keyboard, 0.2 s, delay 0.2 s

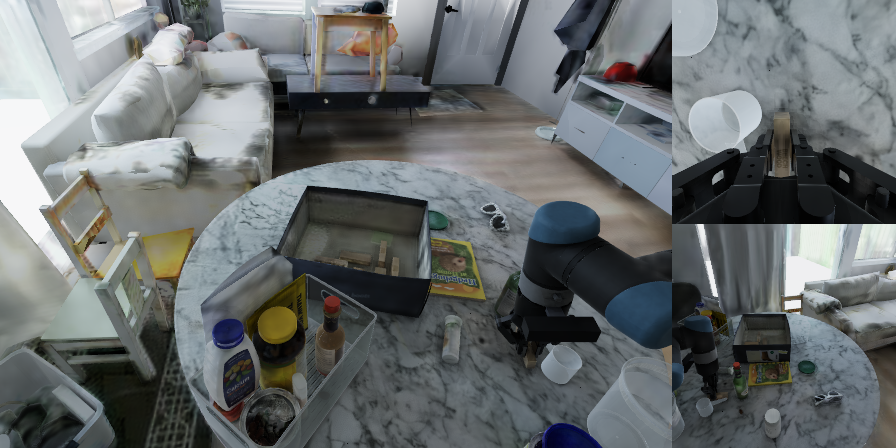R 377 551 354, 21 98 -3, -97 21 13, 14. Camera 585, 3 62 78, 100 -4 0

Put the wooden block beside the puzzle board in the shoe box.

> a11 r40 w6 x14
